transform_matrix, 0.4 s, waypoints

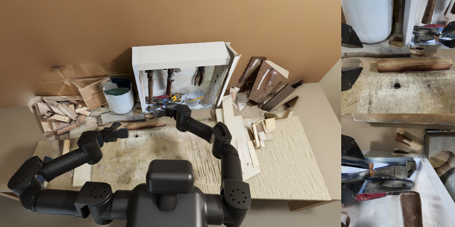R 699 46 39, 62 30 -73, 74 10 67, 36. L 466 310 133, 68 -5 -74, -74 -9 -67, 36. Camera -119 -9 1181, 56 1 -83, 3 -100 1
right matrix: -0.272 0.738 0.617 0.699 0.950 0.101 0.297 0.046 0.157 0.667 -0.729 0.039; gripper: 0.036
left matrix: 0.038 -0.736 0.676 0.466 -0.994 -0.095 -0.047 0.310 0.098 -0.670 -0.736 0.133; gripper: 0.036

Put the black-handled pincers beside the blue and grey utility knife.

right matrix: -0.275 0.737 0.617 0.628 0.949 0.103 0.299 0.024 0.157 0.668 -0.728 0.088
